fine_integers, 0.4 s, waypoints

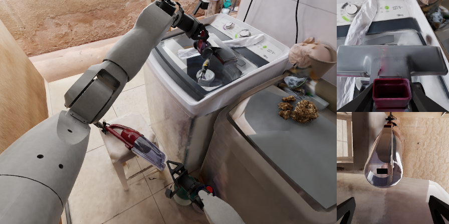R 435 165 -274, 47 86 -20, 6 20 98, 90. L 881 165 183, 48 -70 -53, -82 -57 1, 40. Base. Head 20 50. Camera 136 76 531, 60 21 -77, 33 -94 0
43530,16530,-27385,5042,21490,17319,9000,88103,16453,18288,21397,-11126,11727,4036,0,0,0,3442,8745

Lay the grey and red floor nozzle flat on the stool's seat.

43529,16532,-27385,5038,21481,17337,9000,82727,30448,18878,21770,-9633,13334,0,0,0,0,3440,8745
